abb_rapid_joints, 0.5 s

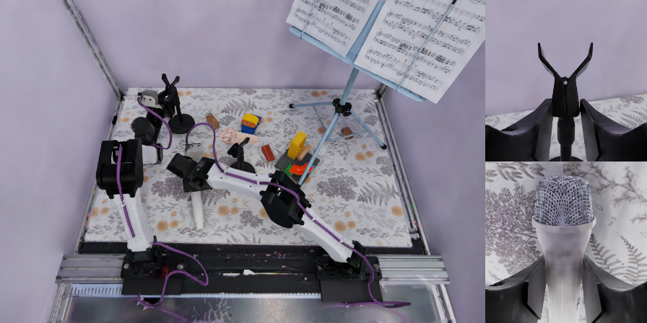R joints 63 146 126 -44 20 49, 284 199 29, 49 23 -84, 21 -97 -15, 35. L joints 4 121 59 79 17 -7, 559 293 209, 93 -23 29, -24 -97 3, 28. Camera -172 11 989, 50 1 -87, 1 -100 -1
T_ROB_R: MoveAbsJ [63.3,145.6,126.2,-44.2,19.6,49.2], vmax, fine, tool0;
T_ROB_R: g_MoveTo 34.6;
T_ROB_L: MoveAbsJ [3.9,120.8,58.5,79.3,16.8,-7.0], vmax, fine, tool0;
T_ROB_L: g_MoveTo 28.1;

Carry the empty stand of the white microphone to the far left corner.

T_ROB_R: MoveAbsJ [63.2,145.3,125.8,-44.6,20.6,49.0], vmax, fine, tool0;
T_ROB_R: g_MoveTo 0.0;
T_ROB_L: MoveAbsJ [3.8,121.3,58.3,77.9,16.6,-6.7], vmax, fine, tool0;
T_ROB_L: g_MoveTo 0.0;
